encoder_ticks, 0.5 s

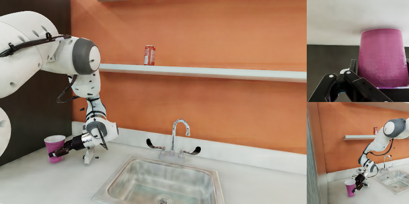R joints 7 52 4 -98 67 105 -150, 515 330 48, -35 86 -37, -93 -37 0, 74. Camera -95 -344 450, 96 25 -15, 26 -96 6
2130,2636,2096,935,2806,3246,337,74

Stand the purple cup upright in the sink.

2131,2595,2094,911,2799,3240,354,75
